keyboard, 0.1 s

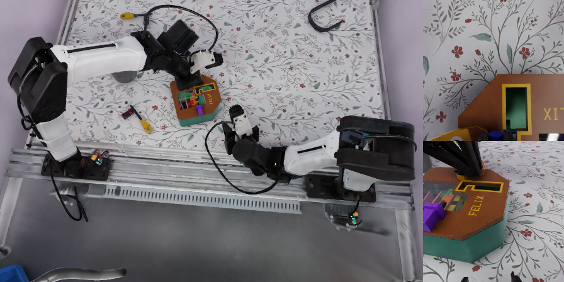R 57 788 315, -43 37 83, 90 4 44, 32. L -34 767 444, 48 87 12, 24 0 -97, 11. Camera 854, 0 95 31, 100 -1 0

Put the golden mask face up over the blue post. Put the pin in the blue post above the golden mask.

L> z24
